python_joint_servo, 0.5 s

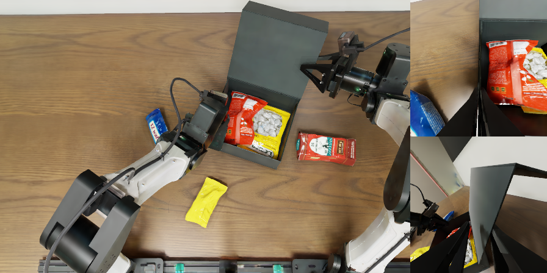R joints -12 113 65 16 -69 -7, 472 -195 173, 50 84 -20, 76 -54 -37, 33. L joints -35 99 52 -6 -9 -12, 363 37 73, 59 -20 -78, -32 -95 1, 3. Camera 32 31 899, 34 2 -94, 1 -100 -2
right.servo_j([-0.210, 1.965, 1.143, 0.271, -1.206, -0.127])
right.gripper.move(0.033)
left.servo_j([-0.608, 1.721, 0.913, -0.109, -0.154, -0.212])
left.gripper.move(0.003)

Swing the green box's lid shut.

right.servo_j([-0.189, 1.704, 0.863, 0.382, -1.185, -0.531])
right.gripper.move(0.019)
left.servo_j([-0.609, 1.717, 0.912, -0.107, -0.160, -0.205])
left.gripper.move(0.037)
